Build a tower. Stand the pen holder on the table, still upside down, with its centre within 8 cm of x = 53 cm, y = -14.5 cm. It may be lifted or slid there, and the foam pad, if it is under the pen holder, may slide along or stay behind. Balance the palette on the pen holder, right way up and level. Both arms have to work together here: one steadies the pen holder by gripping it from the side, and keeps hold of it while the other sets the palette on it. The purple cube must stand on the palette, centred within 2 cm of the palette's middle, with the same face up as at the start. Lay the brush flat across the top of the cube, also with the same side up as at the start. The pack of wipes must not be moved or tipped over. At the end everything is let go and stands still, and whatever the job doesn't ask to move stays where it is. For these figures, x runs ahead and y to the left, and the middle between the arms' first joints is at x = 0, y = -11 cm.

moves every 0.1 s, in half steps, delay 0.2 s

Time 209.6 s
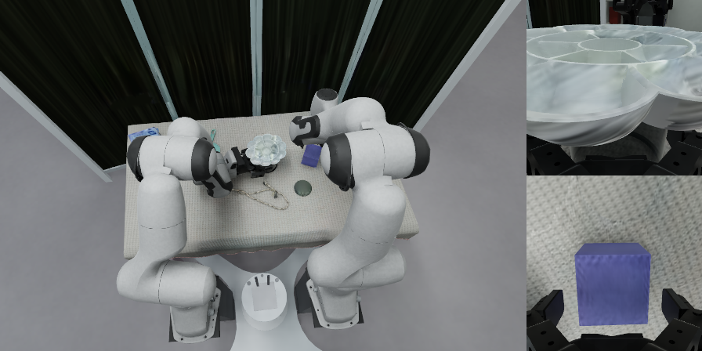C563 R546775420499600498595500468085e552638331 L499783416591520536537499407085e437661345

R499548512 L477488488
R500538510 L460482480
R498530509 L449476471
R498522509 L426470469499500502500
R498518509 L411466468496496505500
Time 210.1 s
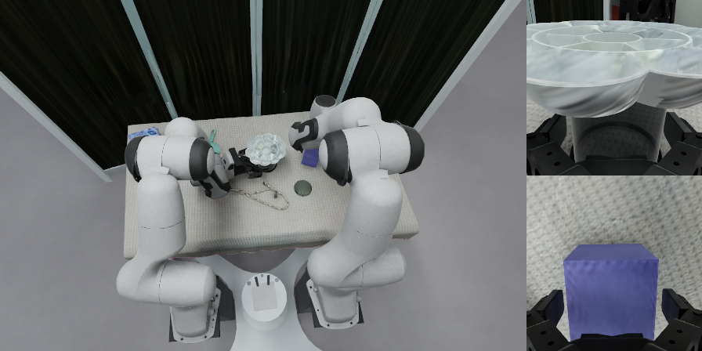C563 R546782419499600498595500468085e552641335 L495784415590521537539498408085e435660344

R498516509 L402466481482488514500
R498516509 L398468493469480524500
R498516509506500499460 L399470504459474531500
R498518509506500499460 L403468509453470535500
R500516507503500500460 L404470511452468537500
